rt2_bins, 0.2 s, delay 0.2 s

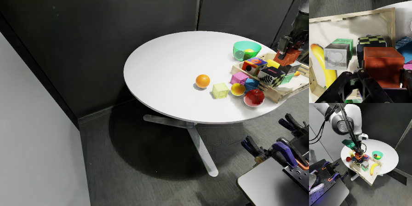R 446 -194 176, 1 -3 -100, 15 99 -3, 49. Camera 151 536 529, 65 -25 -71, -43 -90 -8

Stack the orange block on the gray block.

0 127 113 127 129 128 126 231
